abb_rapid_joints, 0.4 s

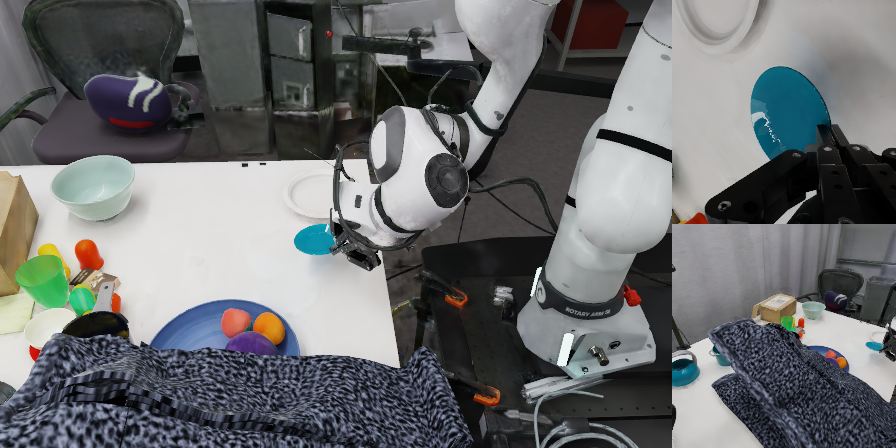R joints -24 -4 4 -161 -121 159 58, 374 -144 78, 39 -47 -79, -51 61 -61, 5. Camera 402 586 779, -2 -75 -66, -100 3 0
MoveAbsJ [-23.6,-3.8,4.4,-160.6,-120.9,159.3,58.5], vmax, fine, tool0;
g_MoveTo 4.6;

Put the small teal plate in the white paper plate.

MoveAbsJ [-26.7,0.2,0.9,-156.2,-116.3,157.0,56.3], vmax, fine, tool0;
g_MoveTo 0.0;
